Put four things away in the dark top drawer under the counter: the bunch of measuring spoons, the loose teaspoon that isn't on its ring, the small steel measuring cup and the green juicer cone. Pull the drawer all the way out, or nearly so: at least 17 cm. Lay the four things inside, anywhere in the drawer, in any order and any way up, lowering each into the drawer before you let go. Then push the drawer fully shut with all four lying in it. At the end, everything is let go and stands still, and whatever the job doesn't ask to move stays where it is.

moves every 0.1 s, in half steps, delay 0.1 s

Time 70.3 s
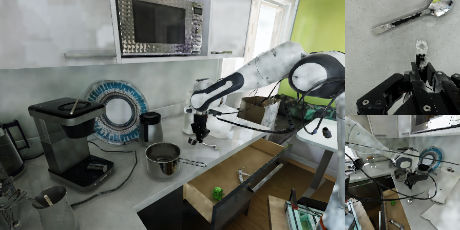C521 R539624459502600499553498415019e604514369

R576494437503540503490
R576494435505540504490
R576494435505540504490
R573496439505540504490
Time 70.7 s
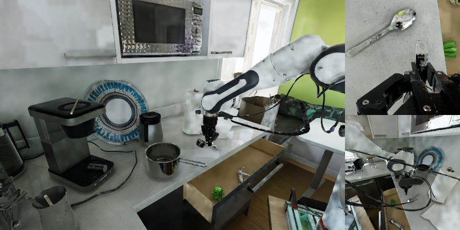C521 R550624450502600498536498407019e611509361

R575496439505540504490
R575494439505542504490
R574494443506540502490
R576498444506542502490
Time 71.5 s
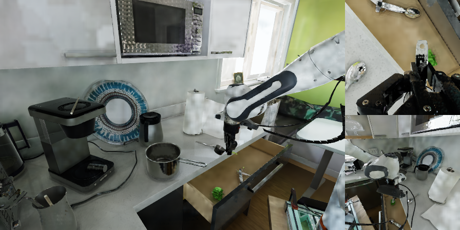C521 R572626432501600498497498400019e628504346

R540576479506522502490
R524584491506514502490
R512590502506508500490
R505596510504506499490
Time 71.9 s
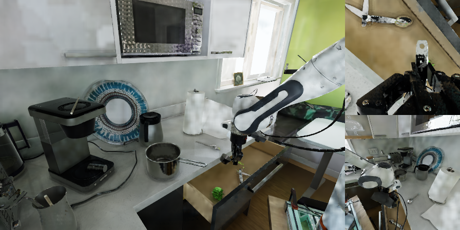C521 R578638427500600498489498401019e629504345

R502602515502506499490
R499604518
R494606519
R490606518
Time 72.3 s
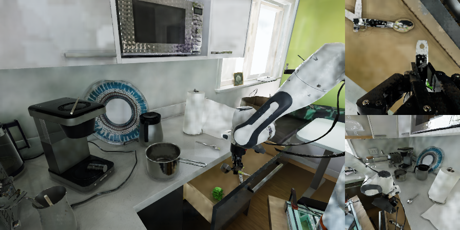C521 R580651426501600500488500401019e622505353

R488602517
R487578517
R487568517
R485556521
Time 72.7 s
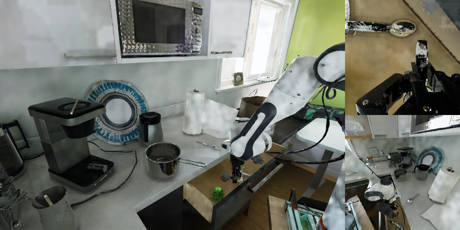C521 R581665425502600499486499401019e613509363

R485550523
R484546524
R486542525
R489536524
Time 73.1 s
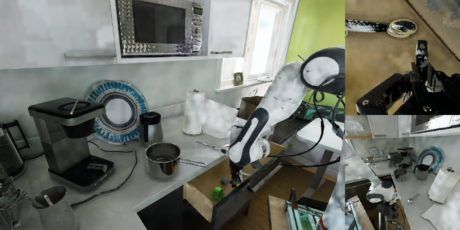C521 R580671425502600499486500401019e609512367

R491532524
R491530524
R489530524
R489528524
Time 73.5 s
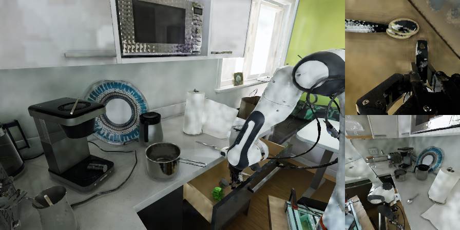C521 R580675425502600499487500401019e606514370

R489522522
R489518522
R489514522
R489510522
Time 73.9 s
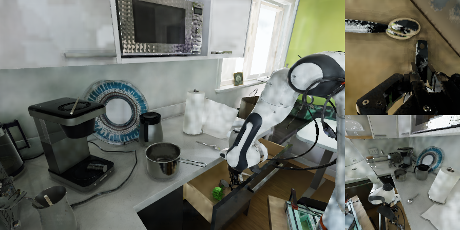C521 R580677425502600499487500401019e605515372

R489508522
R490508520
R493508517
R497508511
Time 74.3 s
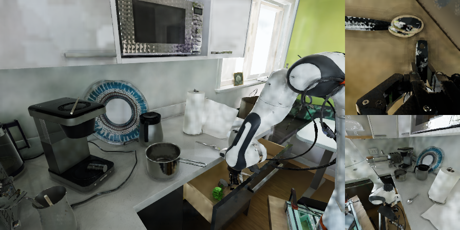C521 R579677427501600500486500401019e605516373

R498506506
hold
hold
hold
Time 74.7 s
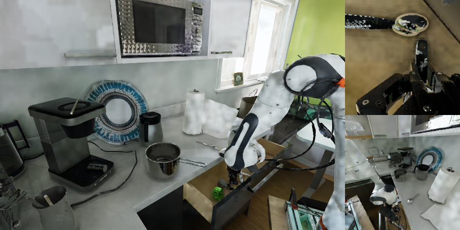C521 R579678428501600500486500401019e604517375

R501496498
R501496498
R501496498
R501496498
R501496498
R501496498
R501496498
R501496498500500500517
R501496498500500500517
R501496498500500500517
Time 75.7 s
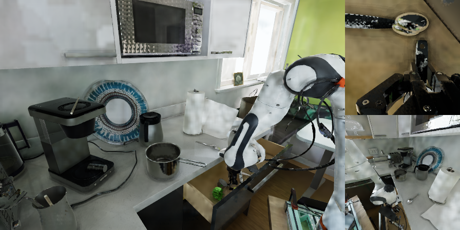C521 R579678428501600500486500401023e604517375

R501498498500500500510
hold
R501500496
R503500497
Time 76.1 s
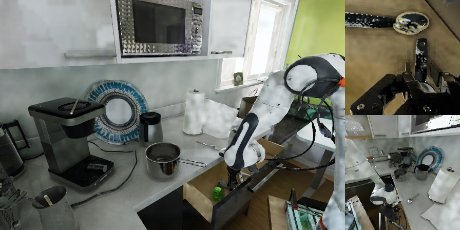C521 R579678429500600500486500401036e604517375

R503500497
R503500497
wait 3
R500454500
R500410500
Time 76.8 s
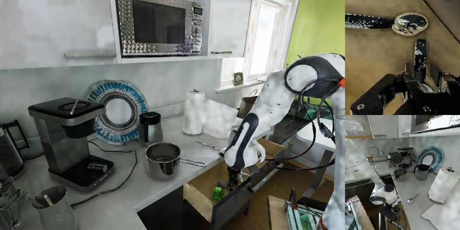C521 R579678428500600500486500401036e605516373

R501370498
R500346494
R503336490
R506338487
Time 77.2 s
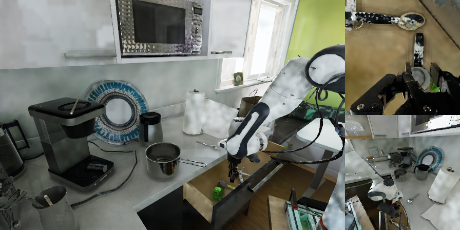C521 R578662430500600499487499401036e613509363

R504342495
R501348502
R485366537503516497500
R470382570501528496500
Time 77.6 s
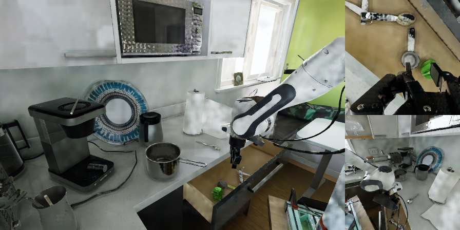C521 R577636429498600499486499401036e627504347

R459422594502534494500
R455460606500538492500
R453490607499538491500
R450512608497538491494
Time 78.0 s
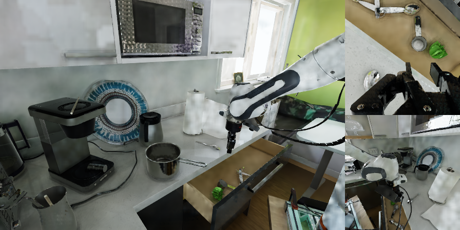C521 R572624438496600502473501404036e628504346

R446520609494538492495
R442522610495538494495
R442524610495534494500
R446526603495530494500
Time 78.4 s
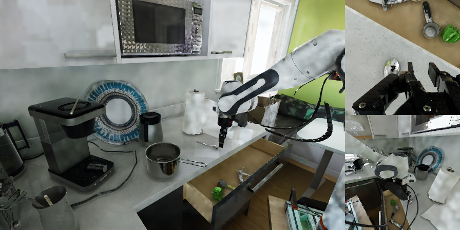C521 R565624451498600502458500409030e619506356

R451526592495526494500
R459526581495522494500
R470524564497518495500
R477522556497514495500
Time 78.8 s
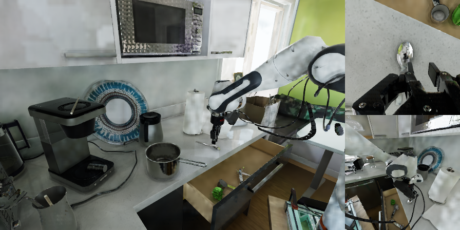C521 R558626462498600501449500414030e612510365

R479522548497512495500
R483520543497510497500
R483520541497510497500
R485520537497510497500
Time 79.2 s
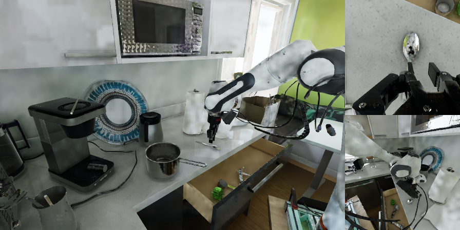C521 R556627466499600501447500415030e609512368

R485520535497510497500
R485520535497510497500
R488518534497508495500
R489518528497508495500
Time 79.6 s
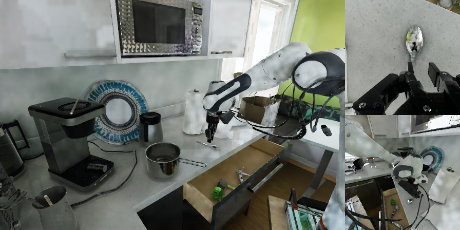C521 R554628468498600501445500416030e607514371

R493516523497508497500
R494516519497506497500
R497514518497506497500
R497514516497506497500
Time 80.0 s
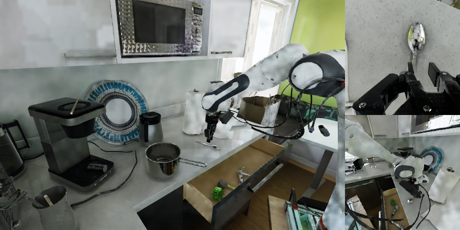C521 R554628469499600501445500417030e606515372

R495512515499506498500
R495510511
R496506505
hold
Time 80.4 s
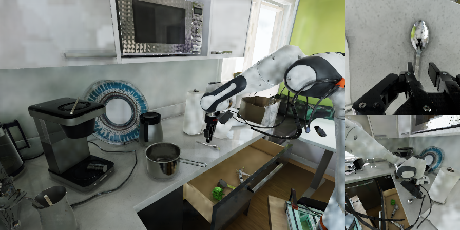C521 R553630471500600500443500418030e605516374

hold
R501496496
R501496496
R503496497
R503496497
R503496497
R503496497
R503496497
R503498497
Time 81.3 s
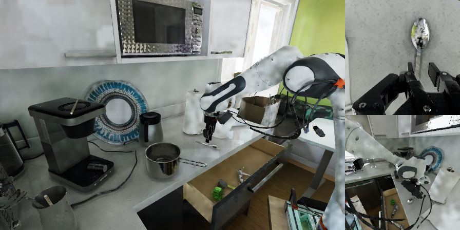C521 R553630472500600500442500418030e604516375

R503498497
R503500497
R503502497
R503502497
R503502497
R501516496
R501526498500498500500
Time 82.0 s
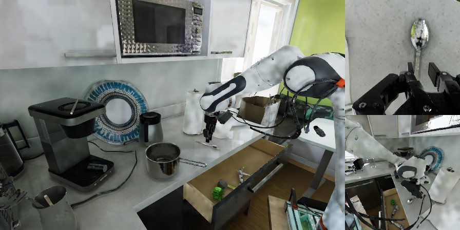C521 R553630472500600500442500418030e605516374

R500532500
R496534505502496501500
R494532513
R493530517
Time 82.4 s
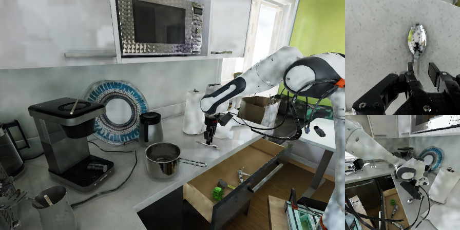C521 R554633469501600498443499418030e604516374

R493530517
R495530517
R493532517
R493526517
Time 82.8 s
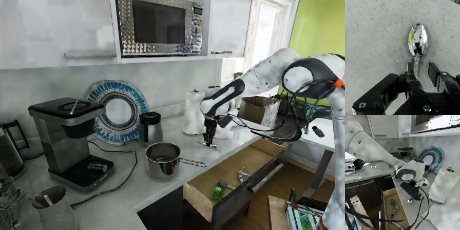C521 R554636469501600498443499418030e604517375

R493522517
R493516517
R493512517
R493512517
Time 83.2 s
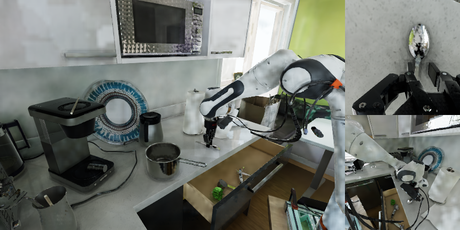C521 R554637469501600498443499418030e603518376

R493512517
R494512513
R495508509
R496504505
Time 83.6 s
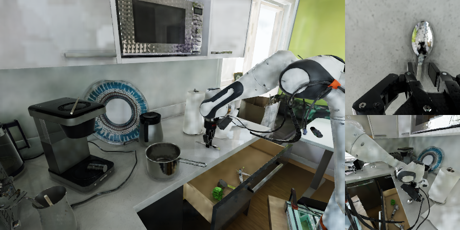C521 R554638471501600500444500417031e603518376

R497500503
R495500503
R496500501
hold
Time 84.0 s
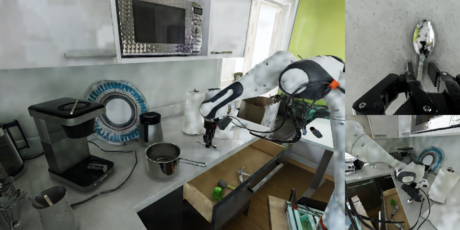C521 R553638471500600500444500417031e603518377

hold
hold
R498500501500500500469
R499500502500500500469
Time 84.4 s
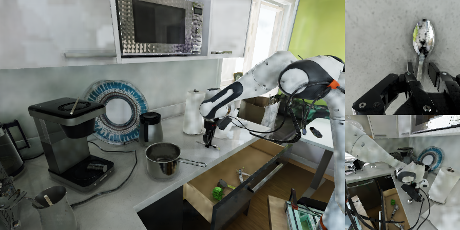C521 R553638471500600500444500417029e603518377

R500500500500500500472
R501502498498500499481
R501502498499500498491
R501502498499500498494
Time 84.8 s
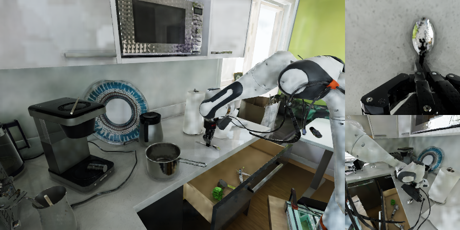C521 R553638472500600500444500417006e603518377

R501502498499500498494
R503502497499500498494
R503502497
R503502497
R503502497
R503502497
R514460490
R526416483
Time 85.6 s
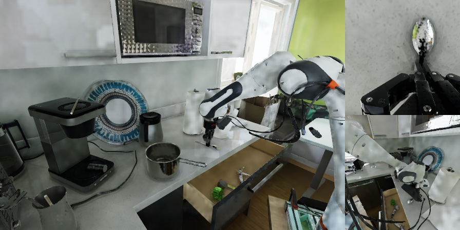C521 R553638472500600500444500417006e603518377

R532410483
R536410484
R531434487
R524460489
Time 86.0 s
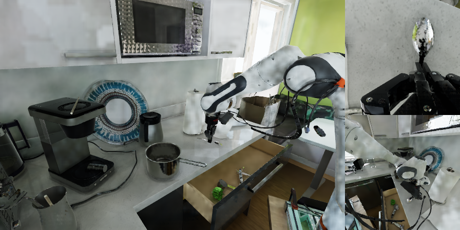C521 R555630470500600498444499417006e605516374

R520480489
R517486491
R517486493
R514484494
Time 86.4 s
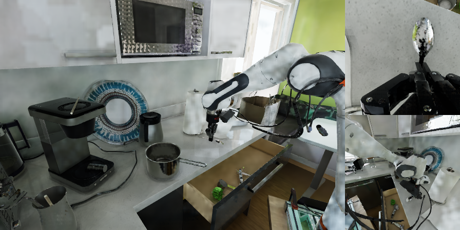C521 R556628470501600498444498417006e606515373

R512484493
R508486494
R503492497
hold
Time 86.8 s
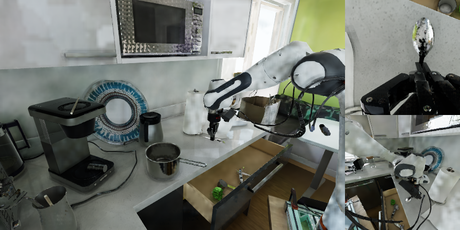C521 R558626469501600499444499417006e608514371

R497502503
R496506505
R496504505
R496504505
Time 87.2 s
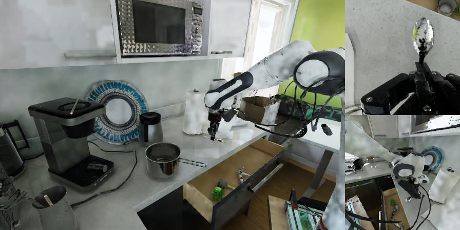C521 R558625468500600500444500417006e608513370

R497502503
R497502503
R499502504
R499502504
R499502504
R499502504
R499502504
R499500504
R497500503
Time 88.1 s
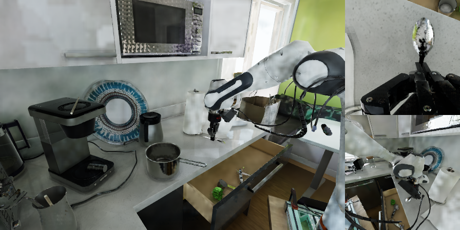C521 R558626468501600500444500417006e608513370

R497498503
R497498503
R499498504
R530500505500494500494
R560500508500488500494
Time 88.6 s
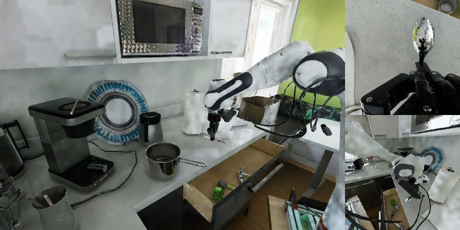C521 R558626469501600500444500417006e608513371

R585500509499482502494
R601500504499480502494
R607500497499478504494
R605496490499476504494
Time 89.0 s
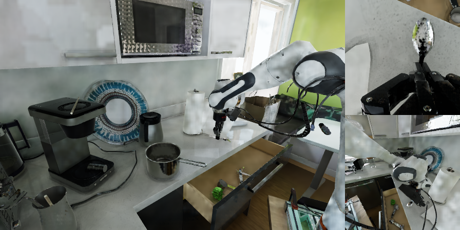C521 R569627473502600500448501414006e610513371

R602494487499476504494
R600492487499476504494
R600492487501474504494
R600494487501474504494
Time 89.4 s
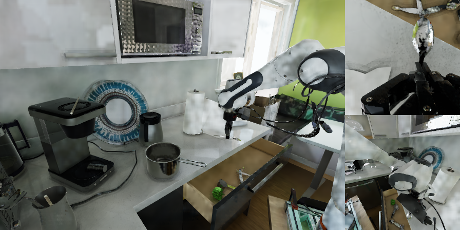C521 R584627475502600499456501410006e614512371

R600494487501474504494
R598496486501476504494
R598496488501476504494
R598496488501476504494
